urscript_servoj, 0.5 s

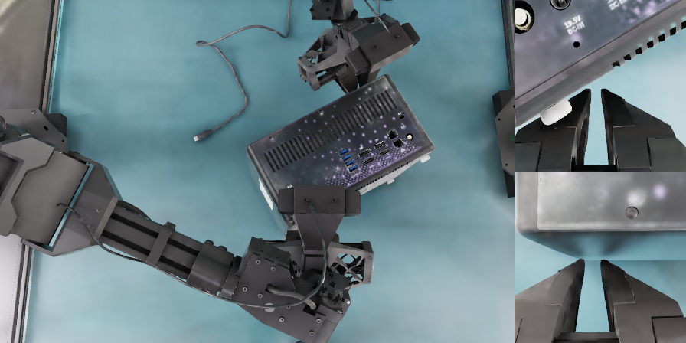R joints -25 22 4 22 93 -147, 74 -123 116, -51 -25 -82, -44 90 0, 10. L joints -26 43 -37 24 94 -111, -145 -30 124, 45 -4 -89, -8 -100 1, 7. Camera -185 24 793, 20 2 -98, -4 -100 -3
servoj([-0.4280, 0.3853, 0.0755, 0.3856, 1.6228, -2.5667]) # right
rq_move(219) # right
servoj([-0.4519, 0.7504, -0.6390, 0.4244, 1.6409, -1.9411]) # left
rq_move(230) # left

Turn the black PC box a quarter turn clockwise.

servoj([-0.3695, 0.3571, 0.1250, 0.4086, 1.6337, -2.5514]) # right
rq_move(222) # right
servoj([-0.3991, 0.7219, -0.5814, 0.4342, 1.6349, -1.9411]) # left
rq_move(235) # left
